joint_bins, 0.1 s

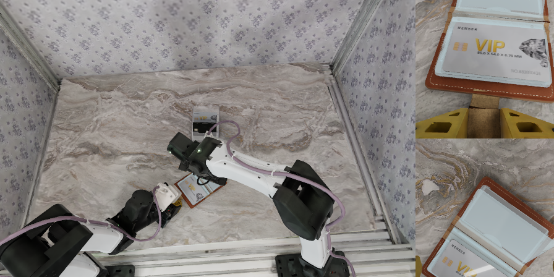R joints 50 113 85 -53 14 72, 292 -16 81, 29 -2 -96, -38 -92 -9, 92. L joints -42 91 9 44 8 5, 220 86 14, 51 -61 -61, -77 -64 0, 20. Camera -40 -20 913, 47 -1 -88, -6 -100 -2

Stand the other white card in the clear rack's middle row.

128 132 133 125 123 140 255 128 128 128 128 128 128 47
